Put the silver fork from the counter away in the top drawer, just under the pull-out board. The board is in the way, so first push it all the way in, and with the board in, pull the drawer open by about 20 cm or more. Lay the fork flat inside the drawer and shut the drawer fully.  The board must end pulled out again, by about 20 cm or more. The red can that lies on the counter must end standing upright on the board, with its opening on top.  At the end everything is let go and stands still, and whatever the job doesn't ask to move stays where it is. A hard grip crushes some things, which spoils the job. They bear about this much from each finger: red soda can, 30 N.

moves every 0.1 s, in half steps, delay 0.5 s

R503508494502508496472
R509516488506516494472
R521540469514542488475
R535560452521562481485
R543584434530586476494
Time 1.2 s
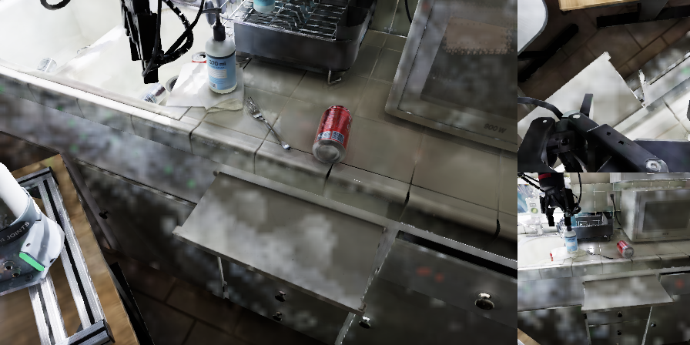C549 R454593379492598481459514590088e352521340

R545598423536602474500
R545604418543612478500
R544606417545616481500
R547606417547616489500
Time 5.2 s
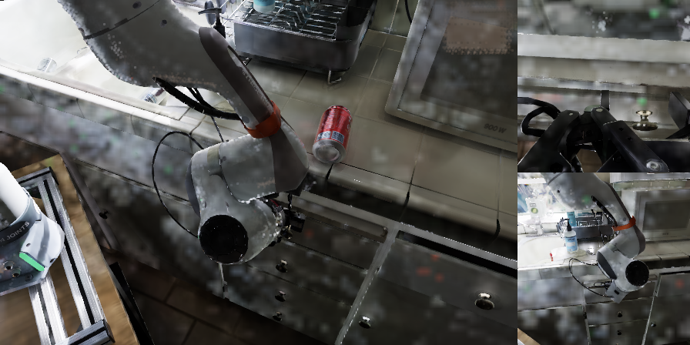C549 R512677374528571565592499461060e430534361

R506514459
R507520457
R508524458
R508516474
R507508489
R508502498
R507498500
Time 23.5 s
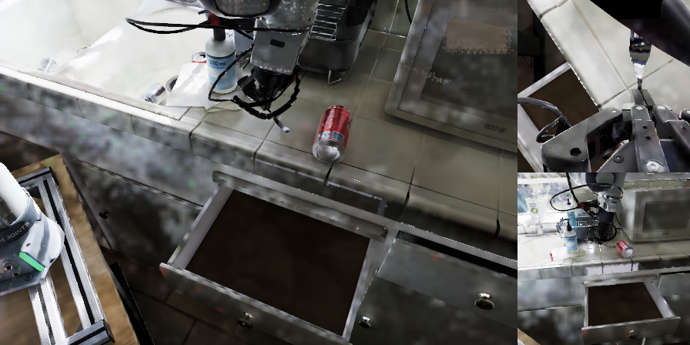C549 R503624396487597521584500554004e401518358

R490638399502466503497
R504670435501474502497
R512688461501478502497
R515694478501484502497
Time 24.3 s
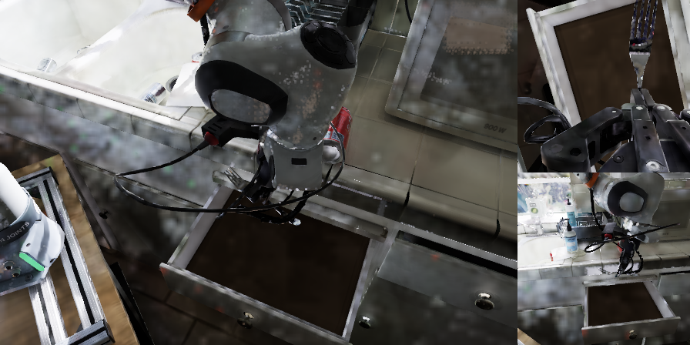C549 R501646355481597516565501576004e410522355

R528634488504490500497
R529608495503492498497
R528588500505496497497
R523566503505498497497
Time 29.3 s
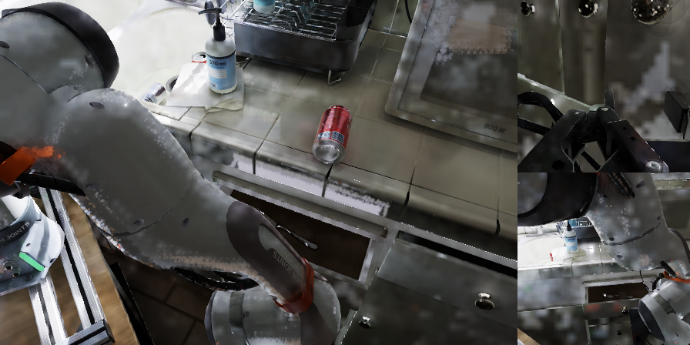C549 R524694337534559573524419554053e442556321

R526496557511496496500
R519494549508496498500
R514494545504496500500
R512496544
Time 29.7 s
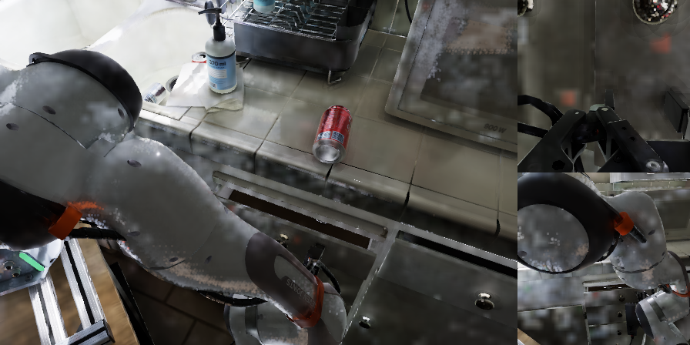C549 R533694356539536585515407533053e447568318

R510500545
R505502541
R502504536
R497500523
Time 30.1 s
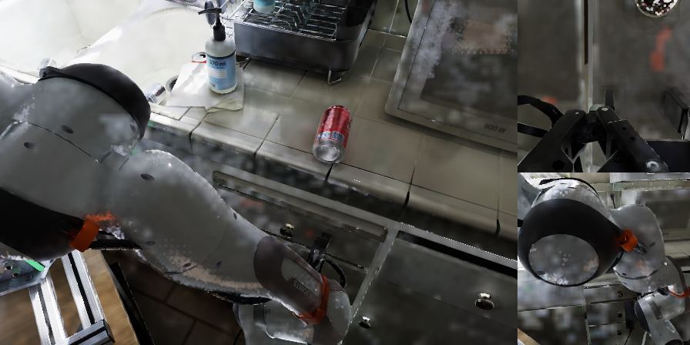C549 R538694364540529587511404526053e449573318

R492498509
R479484484
R468472456
R463438452
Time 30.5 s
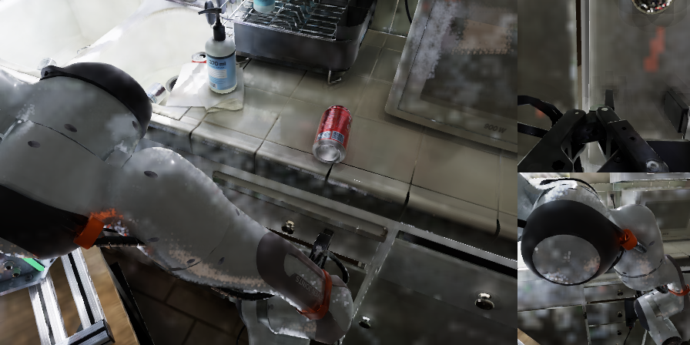C549 R539694365540528587511404526053e449573318

R457408458502494503500
R458390480501492506500
R457386502501492509500
R457406513499490510500
R455428519500490512500
R455458519500492512500
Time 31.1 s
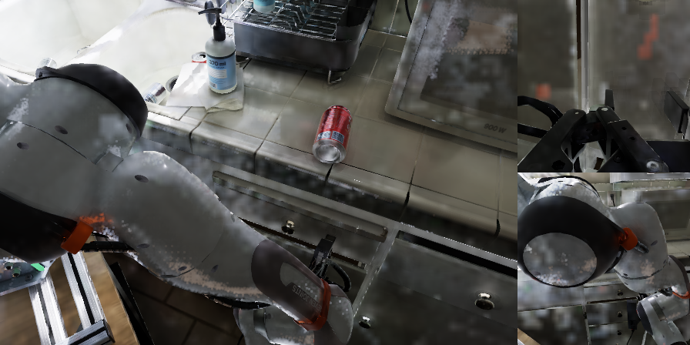C549 R539690360543527586510404525053e447571317

R458478520502492511500
R460490519502492511500
R465494516502492511500
R467494515502492511500
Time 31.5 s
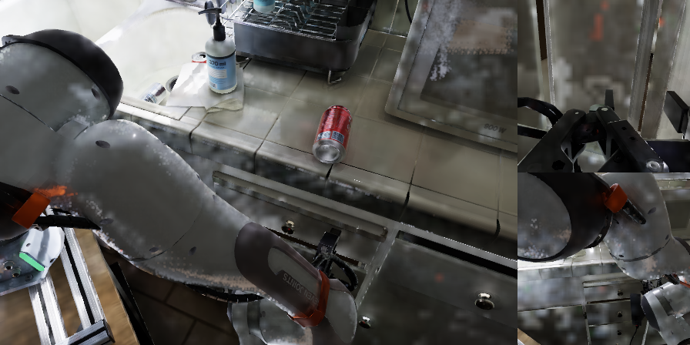C549 R539676356543526586508404525053e443562317

R469492514502492511500
R474492511501494509500
R482492508500496504500
R490494503
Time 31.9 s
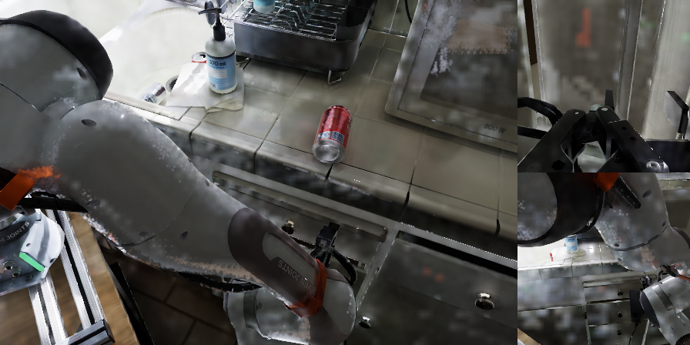C549 R538673356543526587508404525053e441558318

R495498503
hold
hold
R502504499
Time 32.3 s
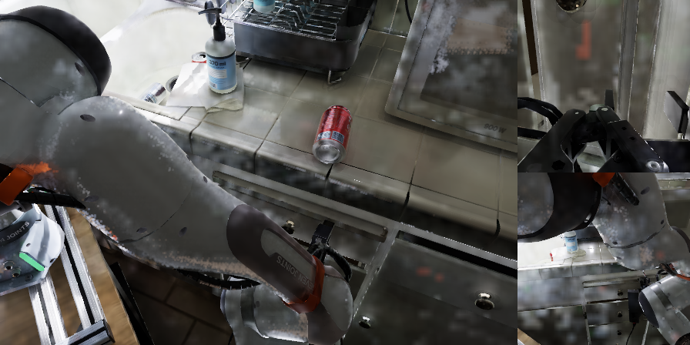C549 R535673358540527588511404525053e441557318

R503502498
R504502500
R504502500
R504502500
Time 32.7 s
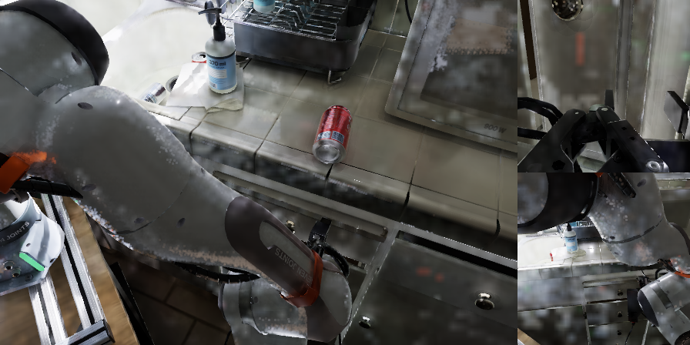C549 R534672358539528588511404525053e441556319

R504502500
R504502500
R508504509
R514504520
R520506535
R526508545
R531508545
R532510539
R532512528
R530514520498506501500
R527514510498506501500
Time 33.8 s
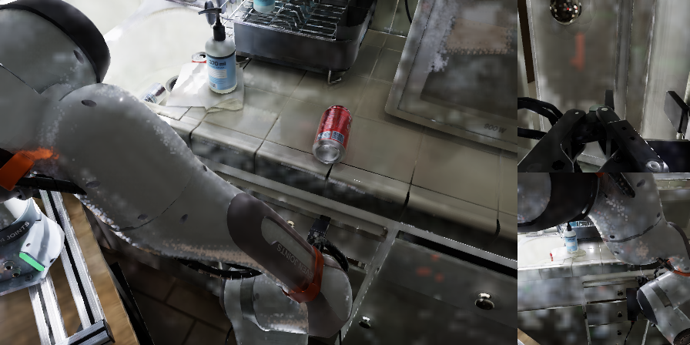C549 R534672361537527589511404525053e441556320

R524514505497508502500
R523514500497508502500
R521512500497508502500
R519512501498506501460
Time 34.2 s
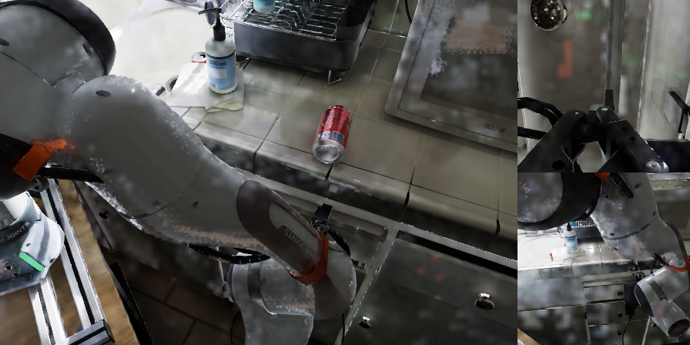C549 R535671367536526590510403524053e443556323

R519512501498506501460
R517510502498506501460
R512508500498504501460
R507502500500502500470
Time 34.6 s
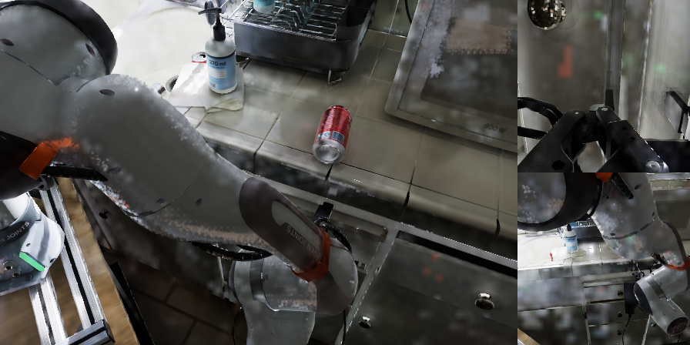C549 R536672368536526589510404524053e443556323

R506496503502500499476
R506496503502500499476
R506496503502500499476
R504496495
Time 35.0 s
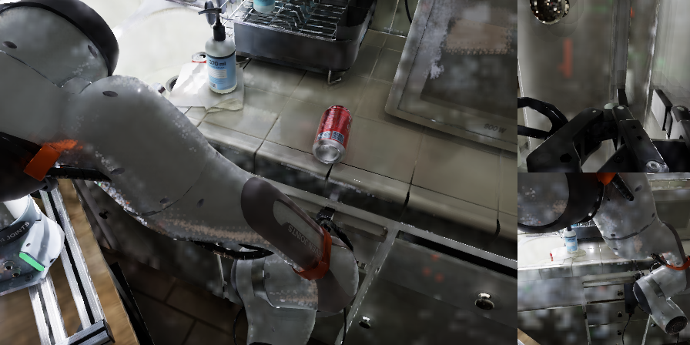C549 R537673368538528588512404526028e443557323

R500496488
R491496468
R482496448
R467496415
R452496385
R439496359
R434496346
R432496343
R433498345
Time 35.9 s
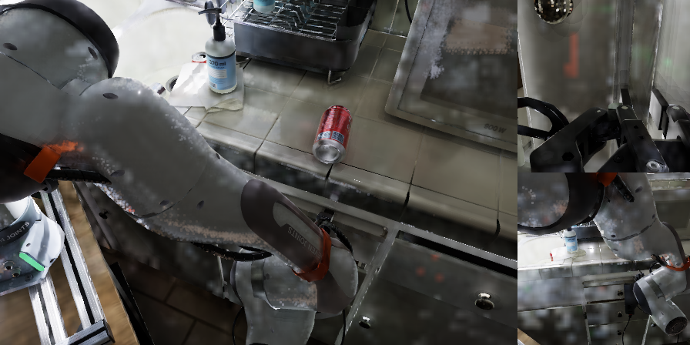C549 R537674368538528588512404526025e443557323

R437498352
R441498358
R447498373
R453496384
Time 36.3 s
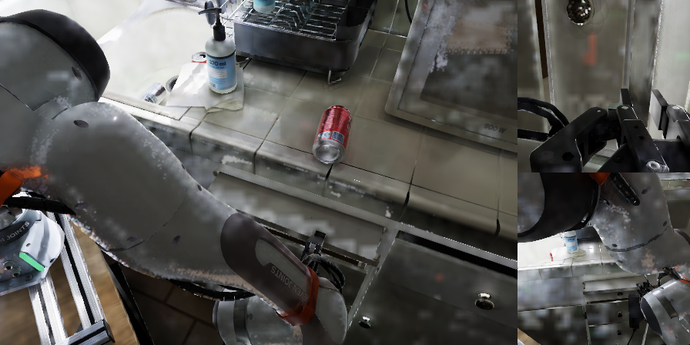C549 R530674352537527589512404524024e440557316

R463496404
R468496417
R478496434
R483496447
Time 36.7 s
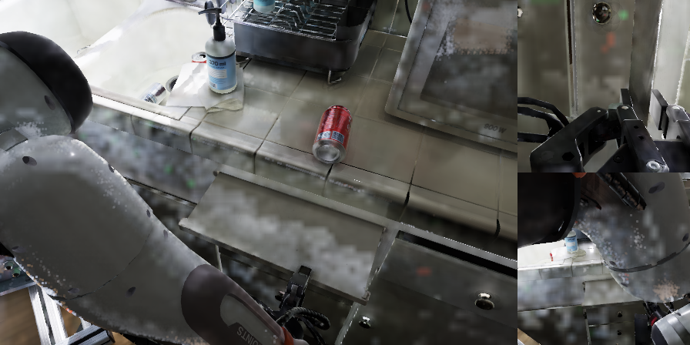C549 R521674333538527588512404524024e436557310

R489496460
R494496469
R496496472
R497496474
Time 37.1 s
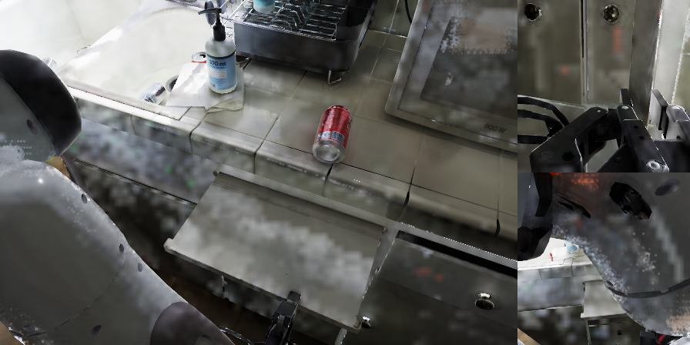C549 R516674322539527588512404524024e433558306

R497496474
R498496476
R498496480
R501496486
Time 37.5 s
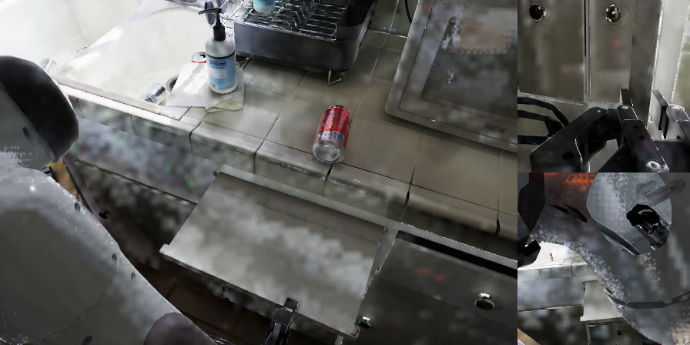C549 R514674319539527588512404524024e433559305

R503496489
R503496489
R503496489
R503496489
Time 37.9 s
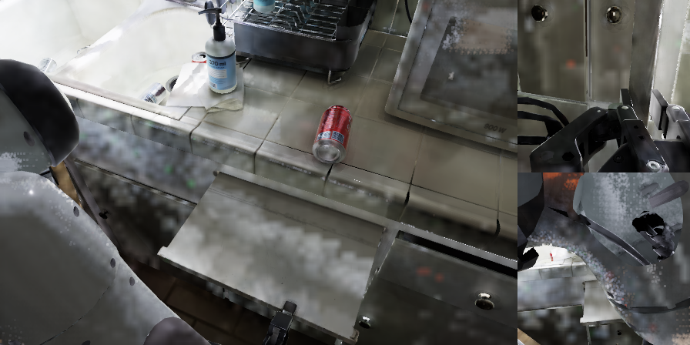C549 R514674317538527588512404524024e433559304

R503496489
R503496489
R503496489
R503496489
R503496489
R503496489
R501498495500500500540
R500500500500500500540
R498500501500500500540
R495502507501500502540
R491502512503500501540
R490502515503500501537
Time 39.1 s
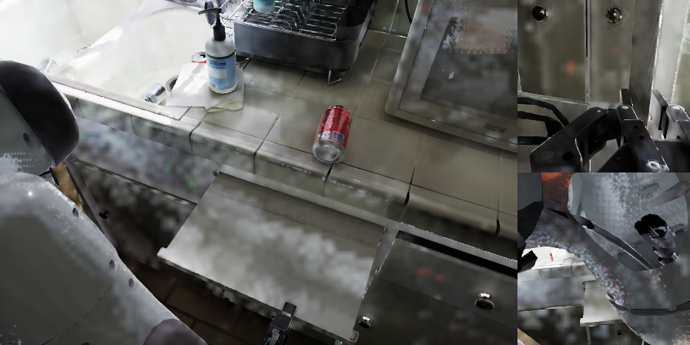C549 R513674317538527588512404524024e433559304

R490490510497498499528
R489478509494498497518
R488446503481494490509
R483414498468490484500
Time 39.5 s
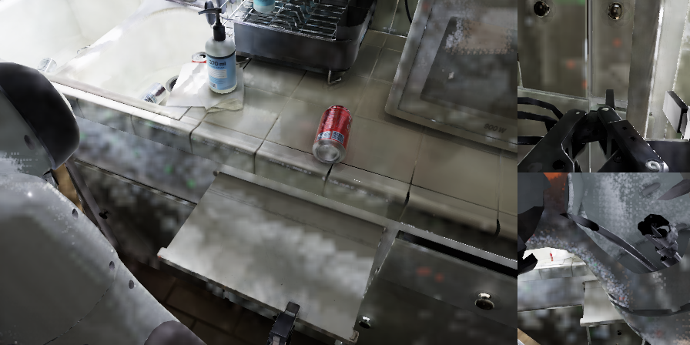C549 R514674315539528588511404525052e433560304

R482384517448480477500
R479366540433474472500
R483370579425468470500
R483382610420462470500
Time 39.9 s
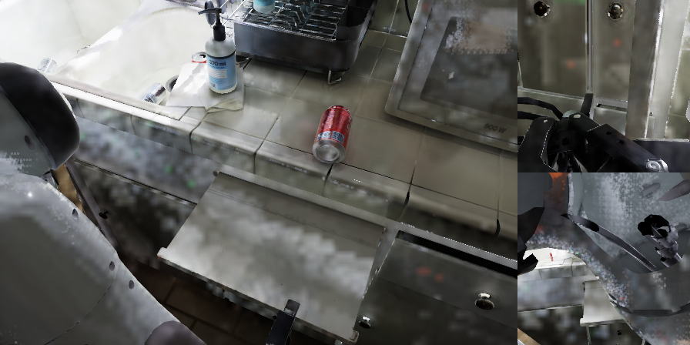C549 R515673315539528588511404526088e432558305

R480400629421458472500
R478412633422454473500
R477418629425450474500
R478422621426446476500
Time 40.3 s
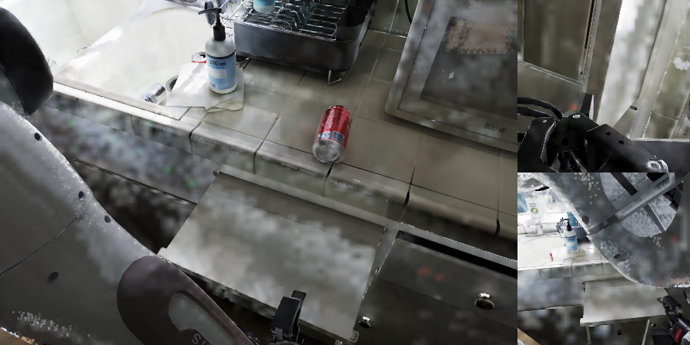C549 R518659313537543583498411546088e428546313

R479424616429442481500
R484426611431442485500
R491434612434442490500
R497442615436440493500
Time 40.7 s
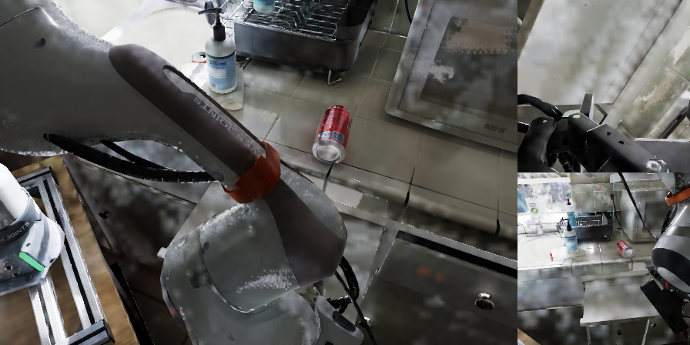C549 R523643329529568568475437573088e418529332

R507454621441440497500
R521462624443440501500
R533478629447440505500
R539492632450440510500
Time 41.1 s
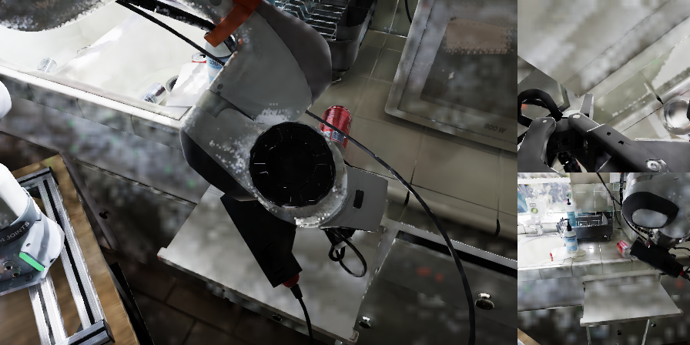C549 R525631347519586547448468579088e409521345

R546512628456444516500
R550524622462450518500
R547532602469460518500
R545534585475466517500
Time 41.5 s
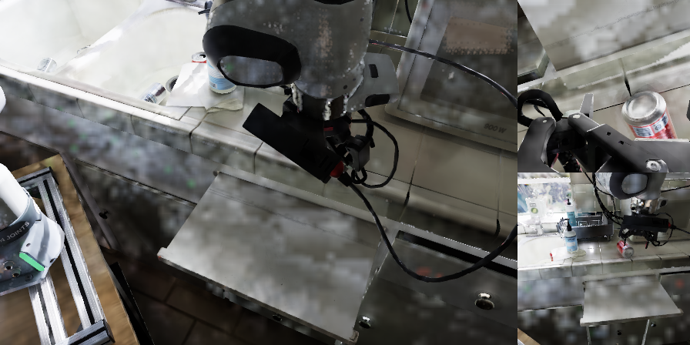C549 R528622366511597522425494566088e407520352

R533528557481476515500
R523520540486482512500
R509512520492490509500
R501506509493492508500
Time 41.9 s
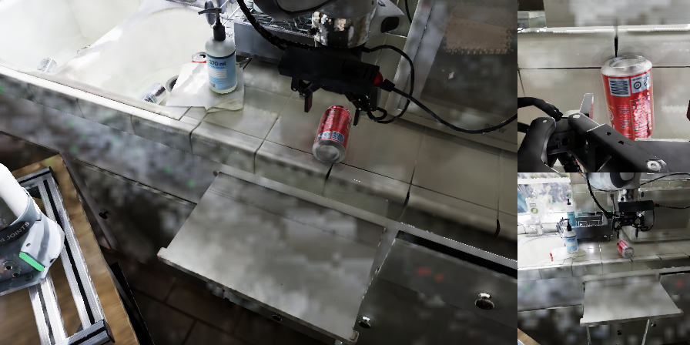C549 R533621384505600504411503546088e415524356

R492502502495494507500
R488502503495494507500
R483502503496494505500
R483504503496494505500
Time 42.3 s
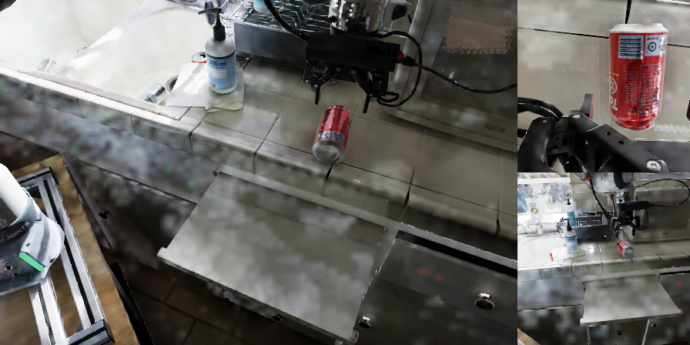C549 R540625395500600494406502533088e428532361

R484504505496494505500
R488504503498496504500
R494502501
hold
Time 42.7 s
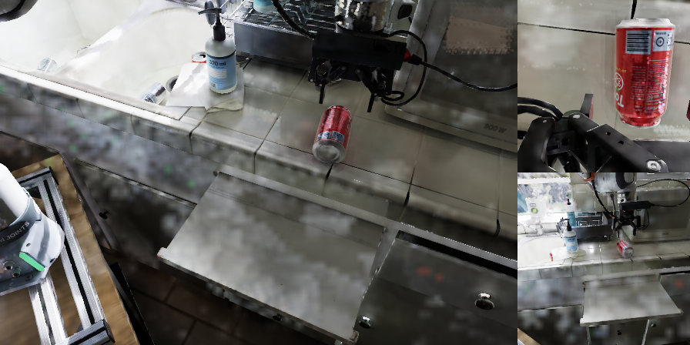C549 R541625396499600493405501533088e430534361

hold
hold
R501512497
R499524498
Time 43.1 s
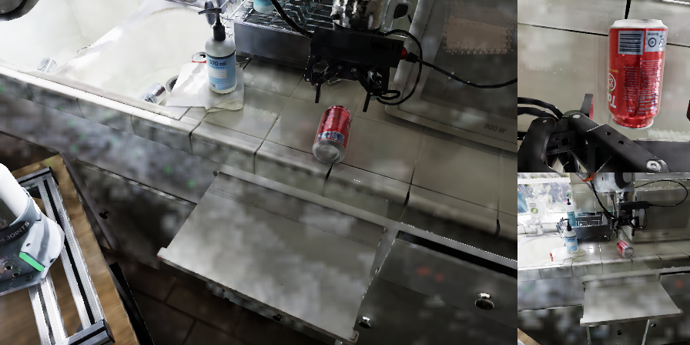C549 R539625396497600491405500531088e430534362

R498550497
R499572498
R502580499
R503578498
